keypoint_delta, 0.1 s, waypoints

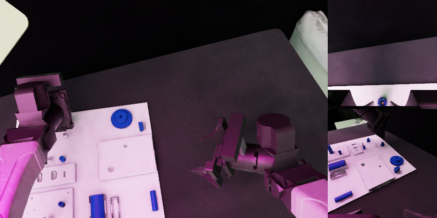R 93 661 217, -86 42 30, 33 0 94, 73. L -265 704 340, -9 69 72, 99 -1 13, 28. Camera 769, 1 89 46, 100 -1 0

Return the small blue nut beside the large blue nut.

R499500499499500496503500504 L501522502506503497497503497
